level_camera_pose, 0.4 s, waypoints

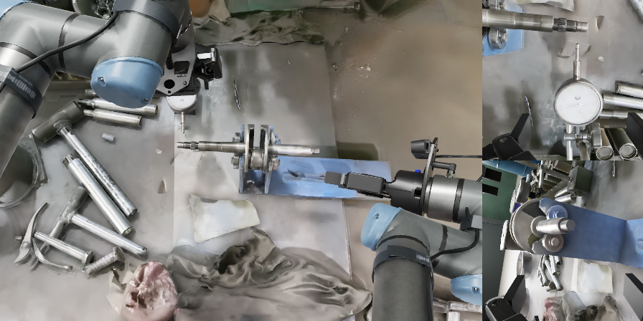R 177 854 244, -87 40 28, 45 88 15, 88. L -101 789 402, 0 100 0, -100 0 -5, 87. Camera 1048, 1 95 31, 100 -1 0
R544713311413540528545588515088 L475697350500600500400500495087

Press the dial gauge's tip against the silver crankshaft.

R552713323400506507506600503088
